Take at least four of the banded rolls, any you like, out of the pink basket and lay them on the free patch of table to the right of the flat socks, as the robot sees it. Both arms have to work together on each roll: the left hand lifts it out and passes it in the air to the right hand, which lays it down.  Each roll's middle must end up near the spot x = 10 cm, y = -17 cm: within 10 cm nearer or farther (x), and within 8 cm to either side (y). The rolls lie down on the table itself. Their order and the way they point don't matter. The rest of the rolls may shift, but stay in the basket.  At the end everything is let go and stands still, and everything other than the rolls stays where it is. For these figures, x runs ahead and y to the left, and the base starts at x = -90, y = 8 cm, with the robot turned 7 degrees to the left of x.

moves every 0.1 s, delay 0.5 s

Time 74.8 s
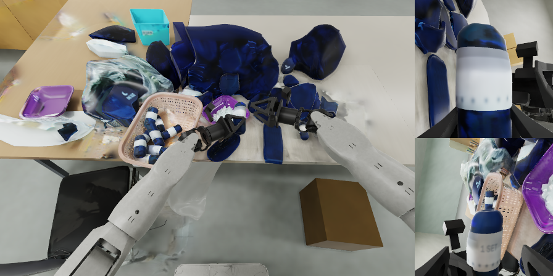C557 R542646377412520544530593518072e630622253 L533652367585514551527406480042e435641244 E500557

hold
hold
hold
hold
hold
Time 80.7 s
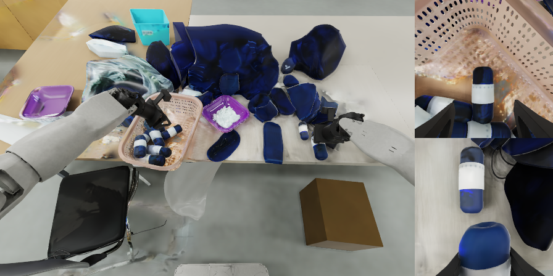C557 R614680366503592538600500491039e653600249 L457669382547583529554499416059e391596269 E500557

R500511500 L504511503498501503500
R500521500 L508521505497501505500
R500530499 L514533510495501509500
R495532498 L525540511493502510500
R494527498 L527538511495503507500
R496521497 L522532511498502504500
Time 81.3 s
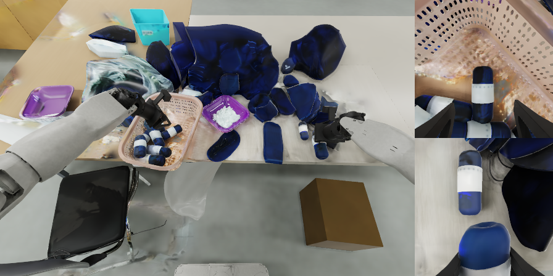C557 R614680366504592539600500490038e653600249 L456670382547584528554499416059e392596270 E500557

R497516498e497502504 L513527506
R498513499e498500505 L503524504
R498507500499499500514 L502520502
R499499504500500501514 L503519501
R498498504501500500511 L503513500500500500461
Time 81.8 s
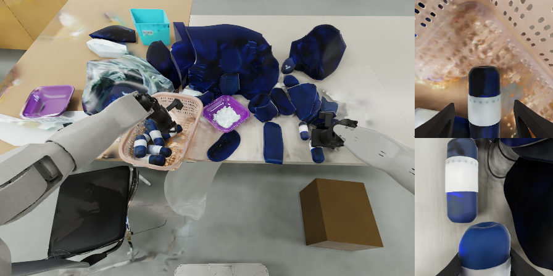C557 R615691366504592539599500490038e650603251 L462687385534592519552498415059e404600280 E500557

R497501501 L506506500500500500461
R497503499 L504502501500500500474
R496503498 L503501501501500499485
R497503498 L504501500501501499485
R498503499 L502502500500500500486
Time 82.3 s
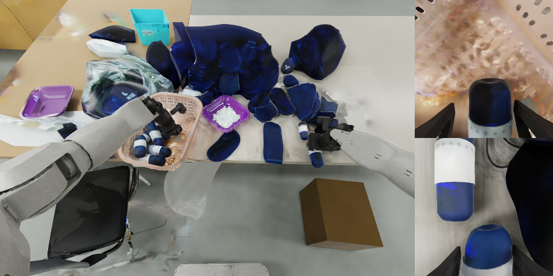C557 R616695366505592538599499490050e649603252 L462696387533593519552499415053e411603282 E500557

R498489500 L501502500
R499477500
R492462500501499506500 L502487500
R494452502503499509500 L501474500
R489445502505499514510 L505458500498497494490
R480444500506498519510 L504446504496494489490
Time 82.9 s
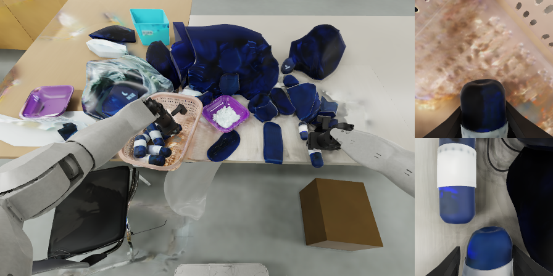C557 R615694366505592539599499490050e650602251 L463697387533593519552499415036e412604282 E500557

R472452498506498521511 L505445504494491485490
R471460497506499520506 L508453501493490484490e489500492
R465474495505498520505 L515461497492489483490e494506491
R459482494505497521500 L519471492490490483490
R455489495505498521500 L525479488490491483490
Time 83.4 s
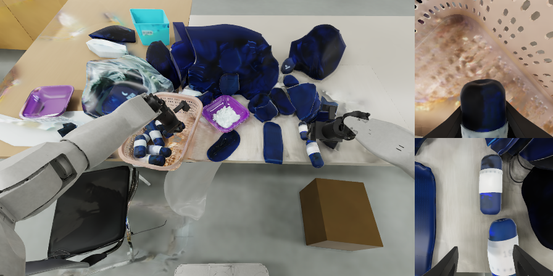C557 R607674367488590542598517493057e655596248 L468687385538591517553493416036e409602281 E500557

R452494496505499521500 L529480492491490482490
R448496496505498522500 L538484492491490481490
R446496496506497522500 L545492490491491482490
R448496497506498522500 L551498487490491482490e517523492
R449496498505498522500e477535498 L554501486490491482490e518523492
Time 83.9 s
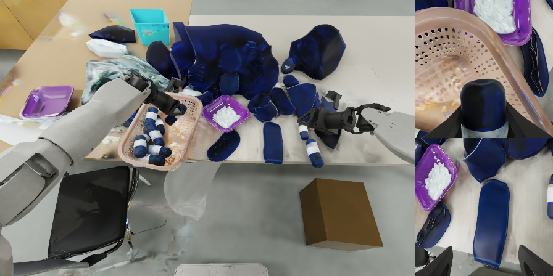C557 R589655367454573551585553500065e659592244 L474663387560579516562467429036e404601279 E500557

R451496498505498521500e474537498 L552498489491491482490
R451499496504499520500 L551494493492491481490
R460503495503499516500 L554496490491491480490
R469501498503499513500 L555499488491491481490e524524489
R484502500502500507500 L554500487491491482490e521520490
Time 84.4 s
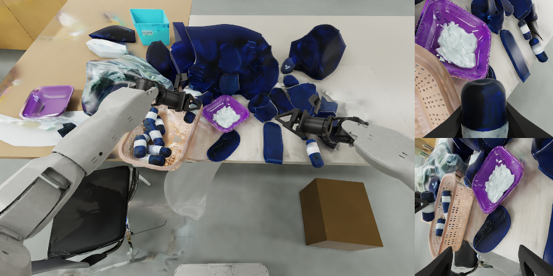C557 R564650366429544554558580511065e654602243 L493655384579559519559438448036e411611274 E500557

R493502501501500503500 L548498489492492484490
R500502501 L534492497495492486490
R502503501 L530493496496495488490
R502502500 L519499495497497493490e506504499
R502502500 L510500498498498496490e498499502
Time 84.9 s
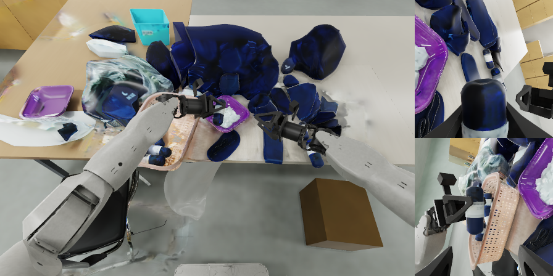C557 R543647364418517554532593519065e643615244 L518652381590534527542415468036e423623269 E500557

R502502500
R501502500 L494496507
L495496506
R501502500 L497498503
L498500501
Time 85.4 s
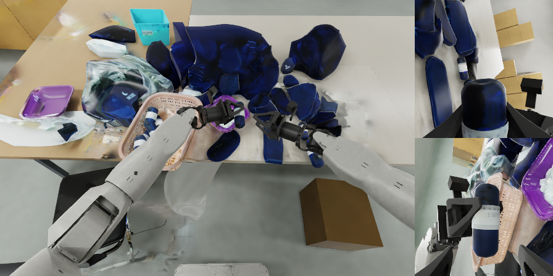C557 R543647365418516554530593519065e642616244 L534651377592519533527406480036e431630265 E500557

L498500501
L498500501
L498500501
hold
hold
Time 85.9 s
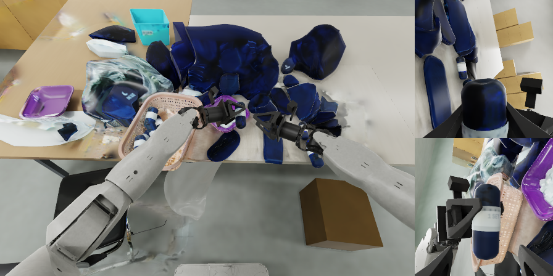C557 R543647365418516554531593519065e642616244 L534650378592519534527406479035e431629266 E500557

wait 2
R489505502498499500500
R478509503497498500500
R467510505497498501492
R460508504498497502492 Le494496505
R467505504499498501492 Le492494506
R476504504 L498501501
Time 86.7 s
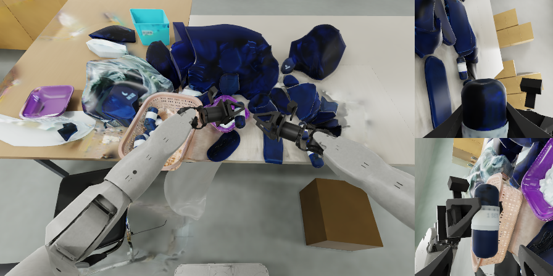C557 R543647365418516555531593519065e641616244 L533650378592519534527406480035e430629266 E500557

R488501503500500500464 L498499502
R496501502500500500466e494506500 L502502499
R500501502500500499480e497504499 L503503498
R502501503500501500486 L502502498
R501502502500501500486 L501503497
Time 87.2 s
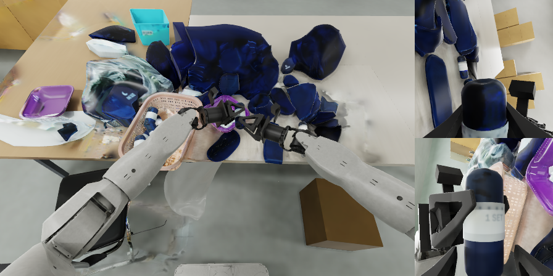C557 R529653366416517551529594516056e633621248 L533650378592520534528406480035e429628267 E500557

R501502502500501500486 L501503498
R501501502 L501502498
R501501502 L501502498
R501501502 L501502498500501500516
R501501502 L502501499500501500516
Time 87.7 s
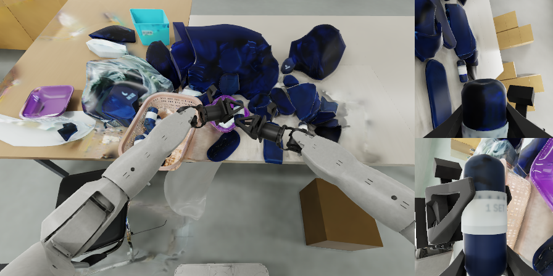C557 R527652366415518550529594517035e631623249 L533649380592519536527406479035e428627268 E500557

R501501502 L501501499500500500513
R497499497 L498501503
R496499496 L498501502
R498500497 L499501503
R498500498 L499501502
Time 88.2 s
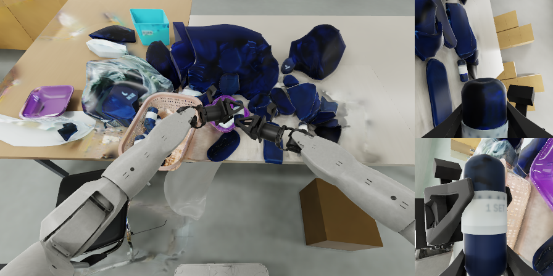C557 R528653367416518551530594516035e631623249 L533650379592519535527406480042e428627268 E500557

R513498497500499499490 L486498501
R527496497500500498490 L473495500500499501500
R541504494498502489490 L456498498499495508500
R550514493497504481490 L445505496498491514500
R547518490497503478490 L446508491498489517500
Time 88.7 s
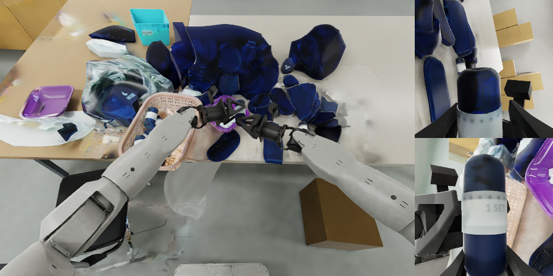C557 R528653368417518552531594516035e632622249 L533649379592519534527406479049e427627267 E500557

R542519489497503478490e522485487 L450511490498488518500
R541520490497503478490e518488488 L454510489498489518505
R538521487496503479490 L454509490498489518505
R538522486496503478490 L453509491498488518500
R541520489497503477490 L453507491498488517500
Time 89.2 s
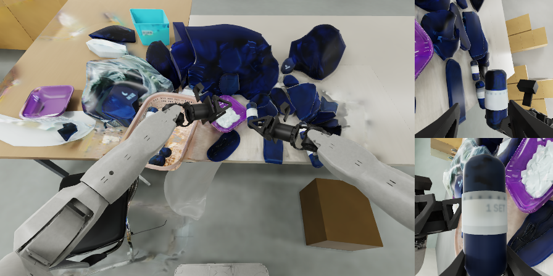C557 R542655365422533553546588512035e641616245 L517647379585531542541410483049e417625263 E500557

R542519490497503477490 L452508491498488518500
R541518490497503478490 L453509491498488518500
R540517491497502478490 L453510491498488518500e487498486
R540516492497503478490 L452512491498488518500e489499486
R540515493497503478490e502500496 L451520490498488518505
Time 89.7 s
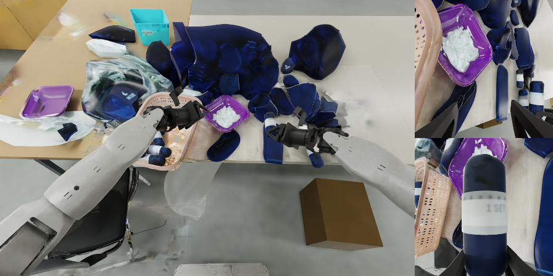C557 R561665360444563554576565503035e649609241 L494652375560557556570428498053e403621254 E500557

R539515492497503478490e500503496 L450526489498489518505
R533515492498503481490 L453527491498490517500
R526517490497502485490 L457526492498490515500
R517512493498501490490 L469520495499493510500
R512506498499501493490 L480515496499496506500
